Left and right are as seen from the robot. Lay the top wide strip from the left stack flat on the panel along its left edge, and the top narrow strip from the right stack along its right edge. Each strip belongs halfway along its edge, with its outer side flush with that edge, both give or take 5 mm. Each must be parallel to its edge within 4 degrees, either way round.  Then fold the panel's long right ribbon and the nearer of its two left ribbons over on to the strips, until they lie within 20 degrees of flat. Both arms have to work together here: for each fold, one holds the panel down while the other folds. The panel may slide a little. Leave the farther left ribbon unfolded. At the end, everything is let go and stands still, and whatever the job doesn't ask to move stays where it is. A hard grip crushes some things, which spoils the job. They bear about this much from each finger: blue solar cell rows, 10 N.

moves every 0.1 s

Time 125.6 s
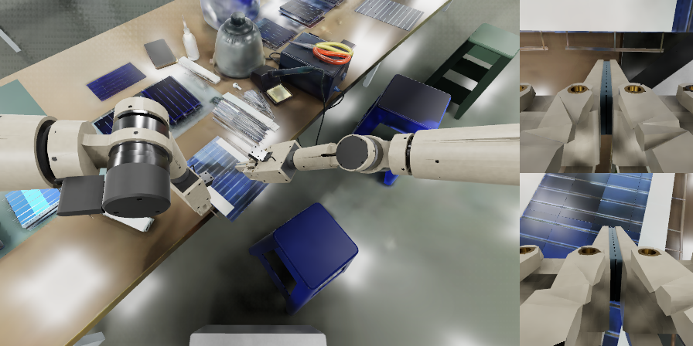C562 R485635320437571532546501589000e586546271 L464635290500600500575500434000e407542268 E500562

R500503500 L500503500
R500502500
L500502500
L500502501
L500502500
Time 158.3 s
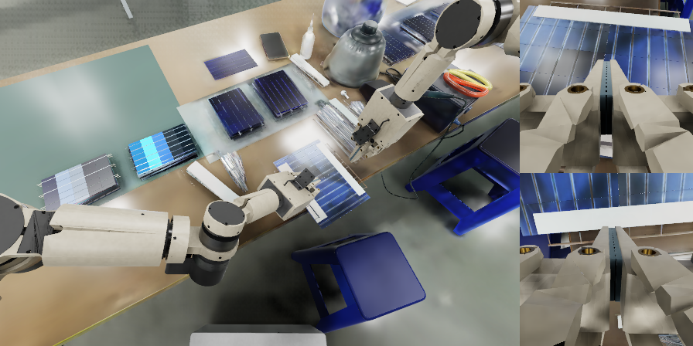C562 R557624328495600500457498590000e593525276 L533632316560564548562500422000e423566268 E500562

R510508501
R509507501500499499500
R508506500
R507506500500499499500
R506506500
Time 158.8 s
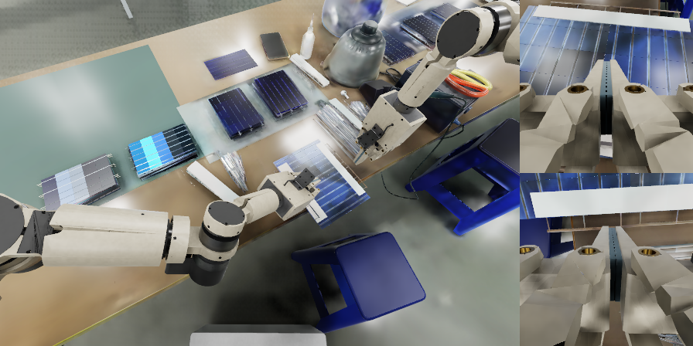C562 R561628328497600500455498589000e596526277 L533632316560564548562500422000e423566268 E500562

R505505501500499499500
R505504500
R504504500
R505503500500499499500
R503502500
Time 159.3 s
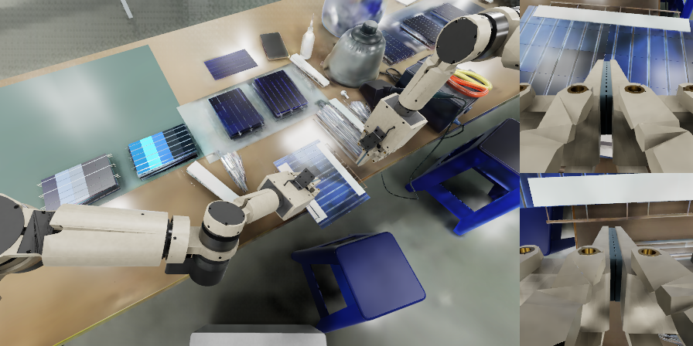C562 R564630329498600500454499589000e596527277 L533632316560564548562500422000e423566268 E500562

R502502500
R503503500
R503503500
R503502500
R503502500500499499500
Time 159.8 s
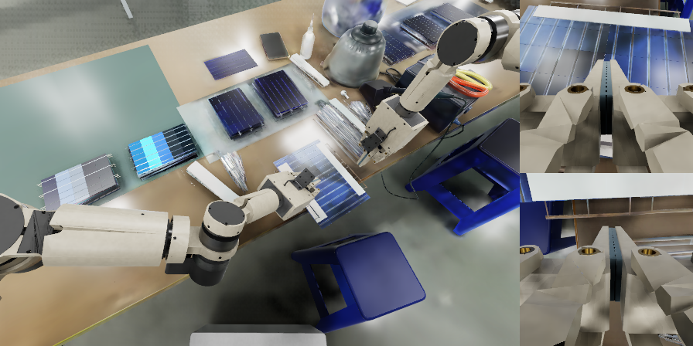C562 R565631329499600500453499588000e597528277 L533632316560564548562500422000e423566268 E500562

R503502500
R502502500
R502502500
R502502500
R502502500
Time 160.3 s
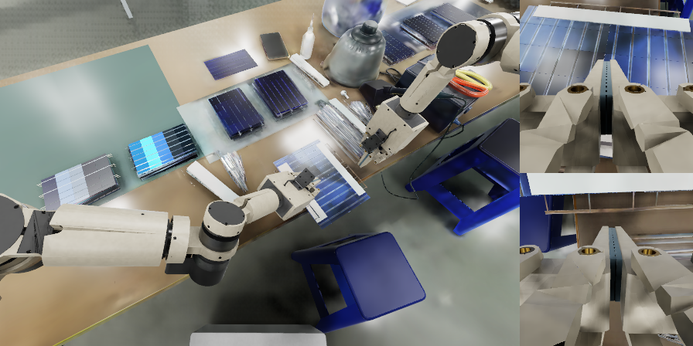C562 R566632329499600500453499588000e597528277 L533632316560564548562500422000e423566268 E500562

R502502500
R502502500
R502502500500499499500
R503501500
R502501500
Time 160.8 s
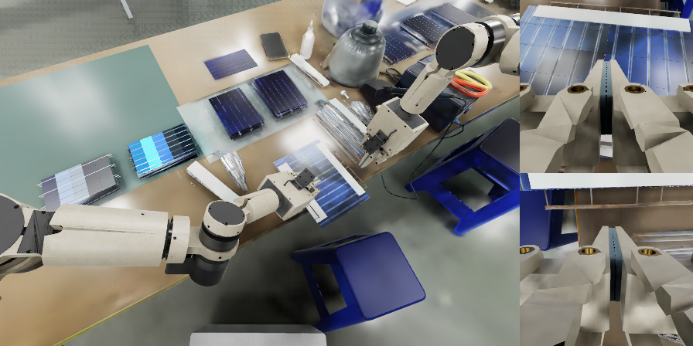C562 R567633329500600500452500588000e597529277 L533632316560564548562500422000e423566268 E500562

R502501500
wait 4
R500501500
R499502500 L500502500
R499503499 L499502499
R499503499 L499502499
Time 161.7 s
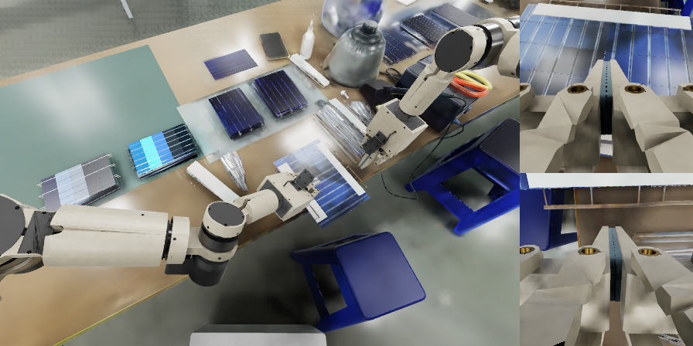C562 R567633329500600500452500588000e597529277 L533633316560564548562500422000e423566268 E500562

R499502500500499500500 L500502499
R499502500 L500502499
R499502499 L499502499
L499502499
R500502500 L500502499
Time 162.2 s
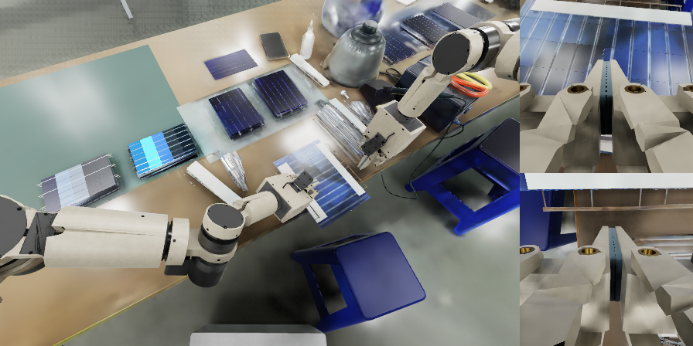C562 R566634329500600500451500587000e597529277 L533634315560564548562500422000e423567268 E500562

R500502500 L500502499
R499502499 L499502500
R499502499 L499502500
R499502500 L500502499
R499502500 L500502498
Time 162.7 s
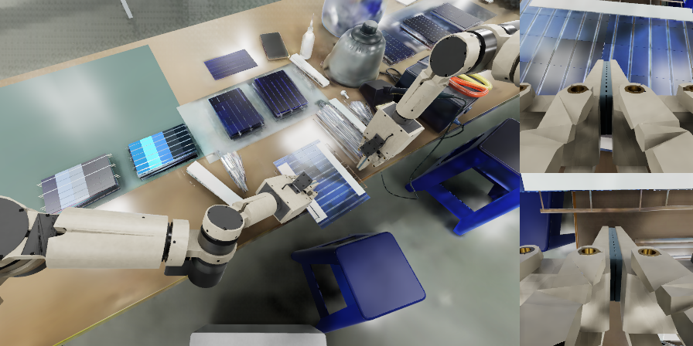C562 R566635328500600500451500587000e597530278 L533635315560564548562500422000e422568268 E500562

R499503499500499500500 L499503499
R499502499 L499502500
R499501500
R499502500
R499503499
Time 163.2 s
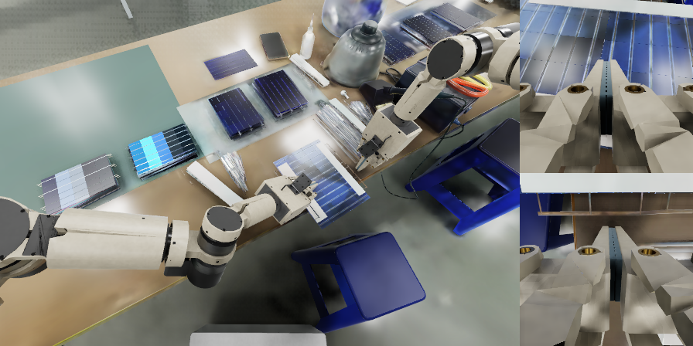C562 R566636328500600500450500587000e596531278 L532635315560564548562500422000e422568268 E500562

R499503499
R499502499
R499502500
R500502500500499500500
hold
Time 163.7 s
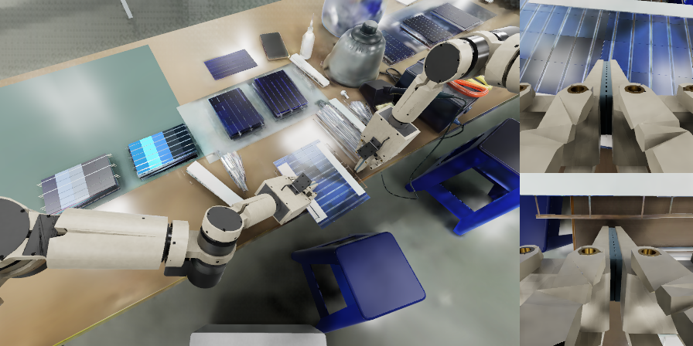C562 R565637328500600500450500586000e596531278 L532635315560564548562500422000e422568268 E500562

R500501500
R500502500
hold
R500501500
R500502500
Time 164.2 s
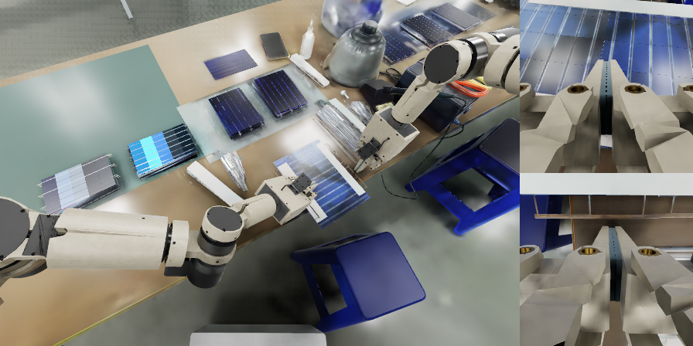C562 R565638328500600500450500586000e596532278 L532635315560564548562500422000e422568268 E500562

hold
R500501500
R500502500
R500502500
R500500500
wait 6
L500501500
hold
L500502500
hold
hold
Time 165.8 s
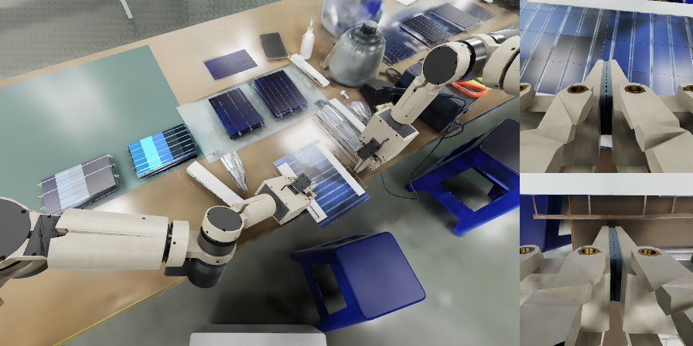C562 R565638328500600500450500586000e596532278 L532636315560564548562500422000e422569268 E500562

hold
L500501500
L500502500
hold
hold
hold
L500502500
hold
L500500500
hold
hold
hold
hold
L500501500
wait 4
R499500499
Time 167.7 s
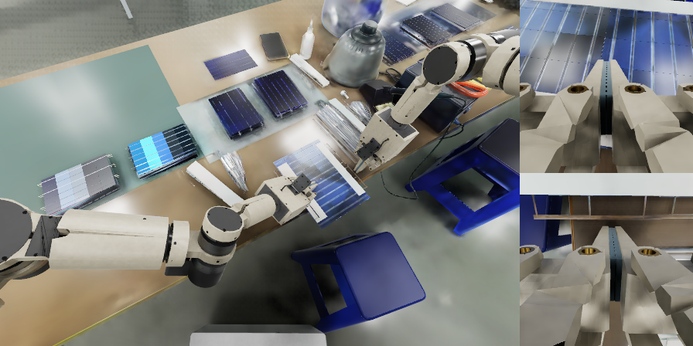C562 R565638328500600500450500586000e596532278 L532636315560564548562500422000e422569268 E500562

R497500498
R497500498
R497500498
R498500499
hold
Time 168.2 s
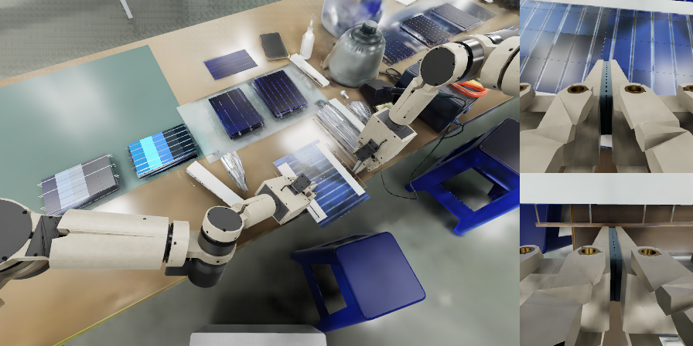C562 R564638327500600500449500586000e596531278 L532636315560564548562500422000e422569268 E500562

R499499499
R499498499
R499497499
R499497499
R501498501
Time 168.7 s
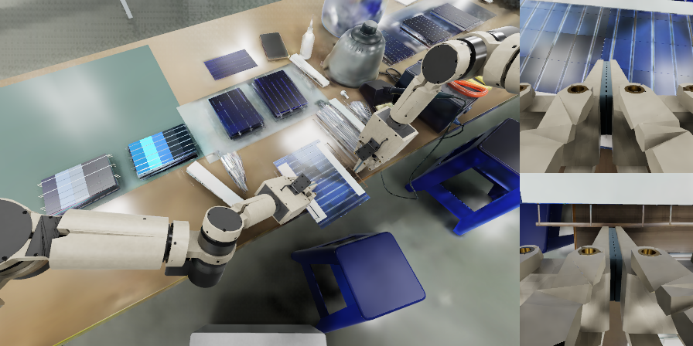C562 R564637327500600501449500586000e596531278 L532636315560564548562500422000e422569268 E500562

R503499502
R502502501
R501504500
R500503500
hold
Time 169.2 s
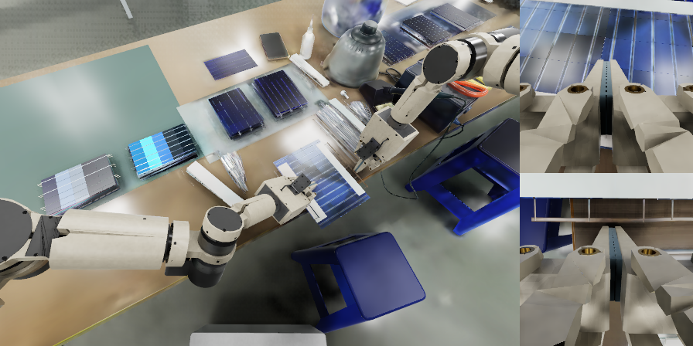C562 R565638328500600501450500586000e596531278 L532636315560564548562500422000e422569268 E500562

R498500499
R497500498
R498499498
hold
R499498499
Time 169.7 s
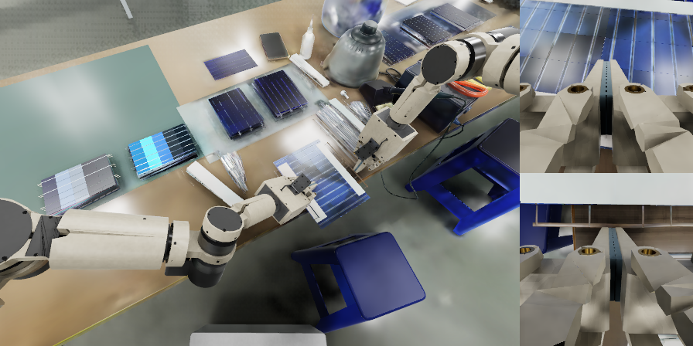C562 R564637327500600501449500586000e596531278 L532636315560564548562500422000e422569268 E500562

R499497499
R499496499
R498496499
R497497498
R496498498
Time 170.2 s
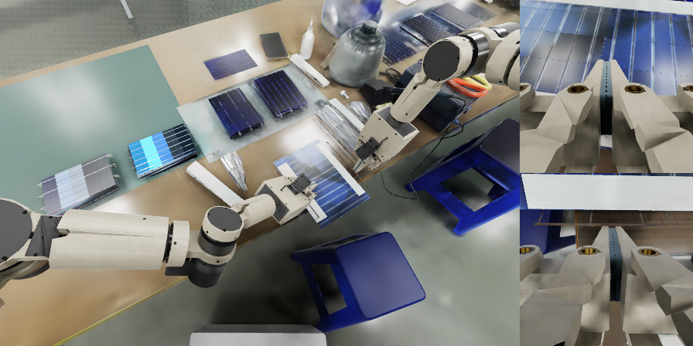C562 R563636327500600500449500586000e595529277 L532636315560564548562500422000e422569268 E500562

R496499498
R496499498
R496500497
R495501496
R494502496
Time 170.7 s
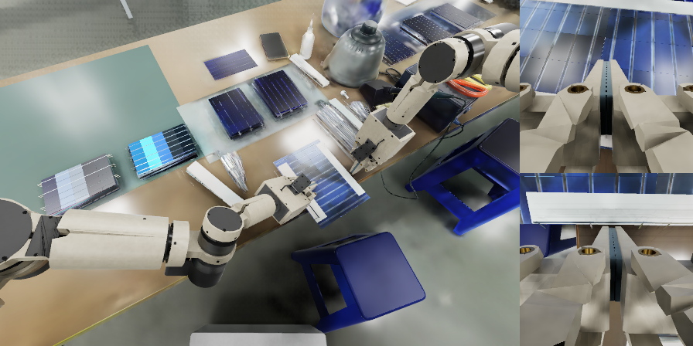C562 R561635325500600500450500586000e594529277 L532636315560564548562500422000e422569268 E500562

R495503497
R496503497
R496503497
R497503498
R498502499
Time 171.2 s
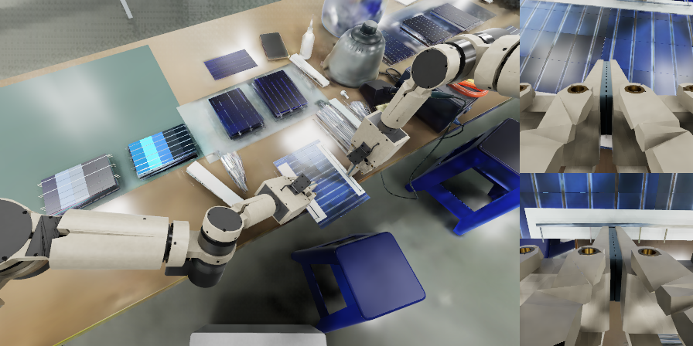C562 R559637324500600501449500586000e593529277 L532636315560564548562500422000e422569268 E500562

hold
hold
R500495500
R501489500
R502486501
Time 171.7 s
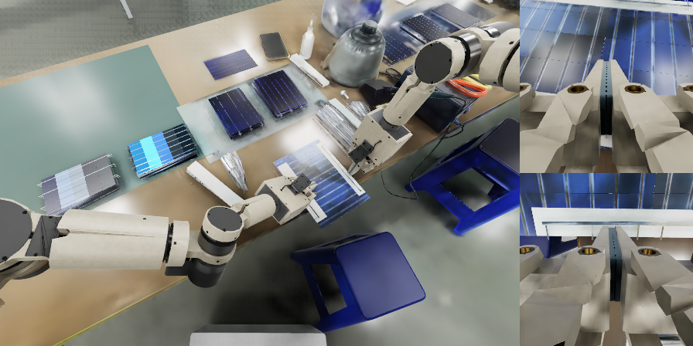C562 R559634324500600500450500586000e593527277 L532636315560564548562500422000e422569268 E500562

R502487501
R503488502500500500525 L500498500
R504488503500500500525 L500495499e498501501
R504487503500500500520 L500493500e497500501
R504487503 L499494500
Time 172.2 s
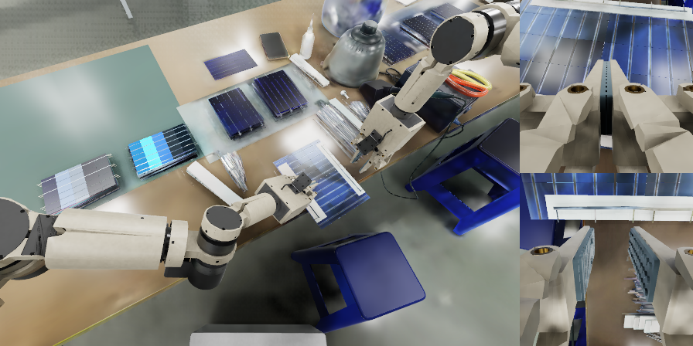C562 R561627325500600500450500586024e594524276 L532634315560564548562500422000e422569268 E500562

R505488503 L499493500
R505488503 L500493500
R503490503 L500495500
R502493502500500500525 L497492498500500500525
R502494502500500500525 L495489496500500500525
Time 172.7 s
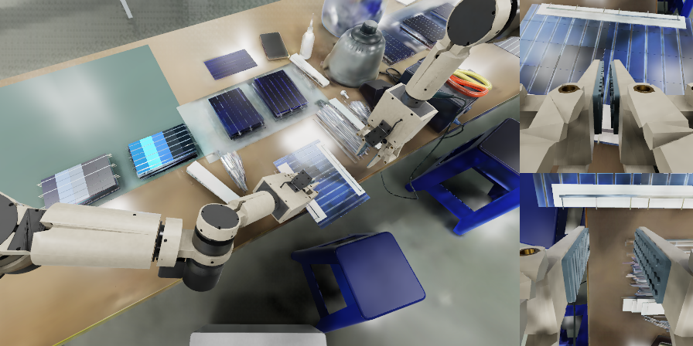C562 R563622327500600500450500586039e595521275 L531630314560564548562500422012e420566270 E500562

R502493502500500500518 L495488496500500500521
R502493501 L495488496500500500505
R502494501 L495488497
R502494502 L495488497
R502496501 L497492498
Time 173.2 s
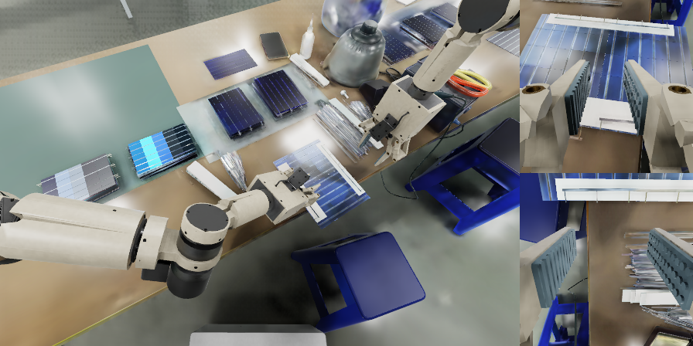C562 R564619327501600500450500586050e596520275 L529624312560564548562500422024e417562272 E500562

L497494498500500499526
L496493497500500499526
L496492497500500500517
L496492498
L497493498
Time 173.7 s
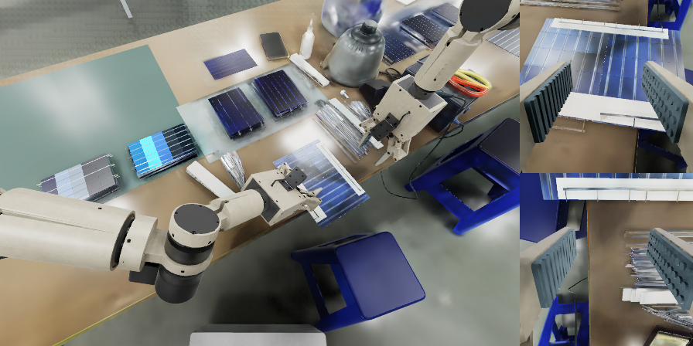C562 R564618327500600500450500586050e596520275 L527621310560564548562500422050e414561273 E500562

L497494498
L497495498
L498495499
L498495499
L498496499
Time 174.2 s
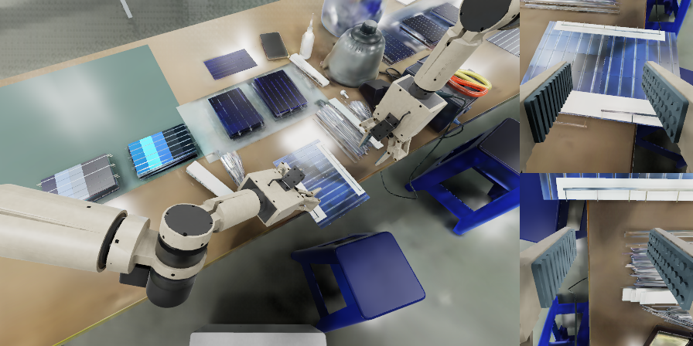C562 R564618327500600500450500586050e596520275 L525618309560564548562500422050e413559274 E500562

L499497499
L499497499
L499497499
L499497499
L499498500
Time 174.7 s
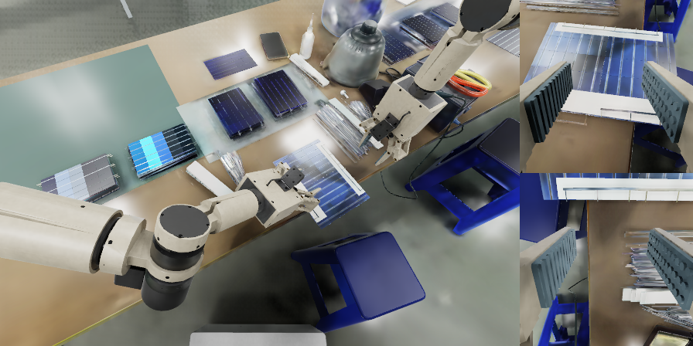C562 R564618327500600500450500586050e596520275 L525617309560564548562500422050e412558274 E500562

L499498500
L499498499
L499498499
L499497500
L499497500
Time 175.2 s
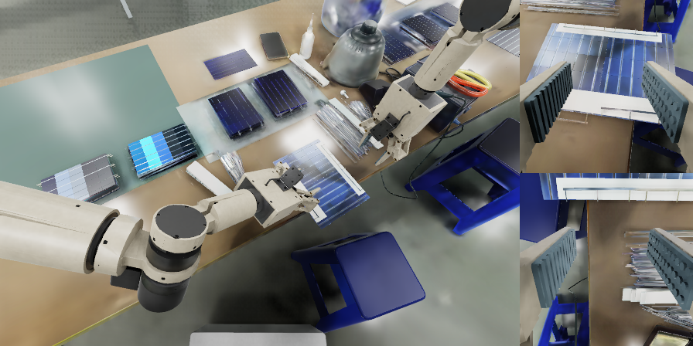C562 R564618327500600500450500586050e596520275 L524616308560564548562500422050e412557274 E500562

L499498500
L499498499
L499498499
L499498500
L499498500
